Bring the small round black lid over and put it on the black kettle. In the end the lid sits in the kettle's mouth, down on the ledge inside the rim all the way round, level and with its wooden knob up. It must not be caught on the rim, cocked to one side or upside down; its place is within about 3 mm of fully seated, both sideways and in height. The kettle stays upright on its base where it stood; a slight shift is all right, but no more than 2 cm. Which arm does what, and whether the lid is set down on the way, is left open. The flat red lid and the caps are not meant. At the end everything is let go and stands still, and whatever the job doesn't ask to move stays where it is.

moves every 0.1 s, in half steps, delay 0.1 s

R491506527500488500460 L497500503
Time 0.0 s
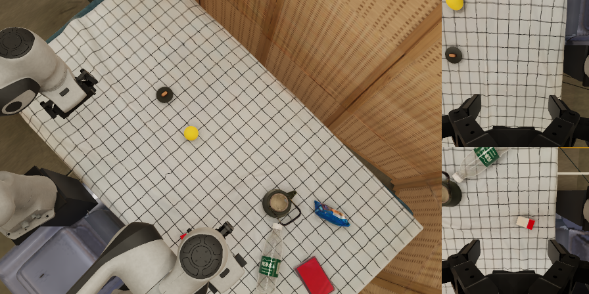C578 R495737237500600500426500433085e406654158 L408739331500600499427500432085e323654249

R483514556500476500460 L494500506500496500500
R481514554500476500460 L494500506
R475520573499476501467 L490500510
R474524583499476504481 L486500514500494500500
R471528597499472504493 L483500517500492500500
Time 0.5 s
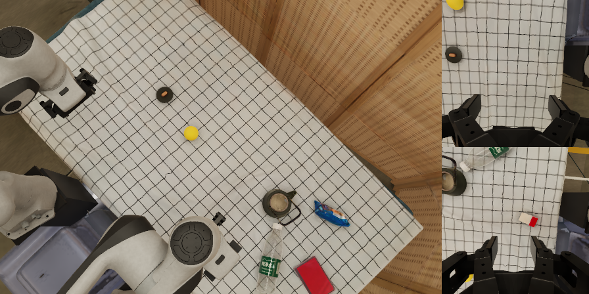C578 R493738244502600501433502426039e409653159 L408739331501600499427500431085e323654249

R478524578499478504500 L485500516501492501500
R476526583497478506500 L482500516501492501500
R476526585499478507500 L481500517501492501500
R471526597500474506500 L478500520501490501500
R476522580500480506500 L481500517501492501500
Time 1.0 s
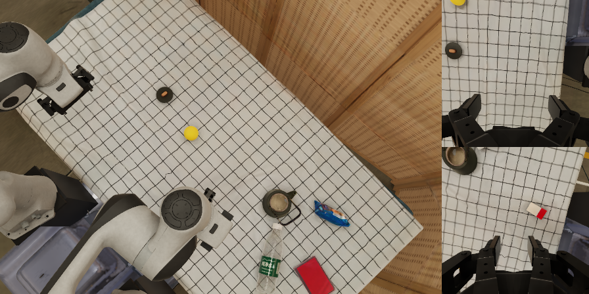C578 R488741257502600500444502417036e416650164 L406739333501600498430500429085e323654249

R474526583500478506500 L479500519503490503500
R474528585499478507500 L479500519503490503500
R470530595500474506500 L476500522503490503500
R475526578499480504500 L479500519503492503500
R474528583497478506500 L476500519504492504500
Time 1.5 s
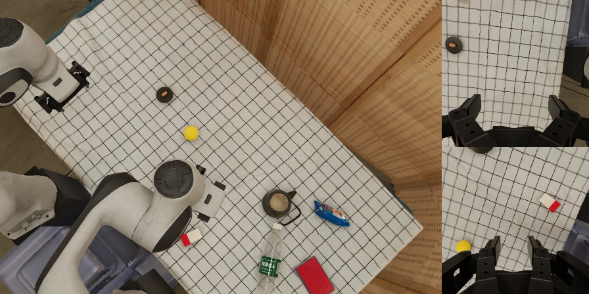C578 R484744271502600501456502410036e422647172 L403739335502600498433500426085e323654249

R472528587497478506500 L475500520504492504500
R471530597499474504500 L474500522504490504500
R476526580499480504500 L476500519503492503500
R475530581499478504500 L476500519503490503500
R475532584499476504500 L475500520503490503500
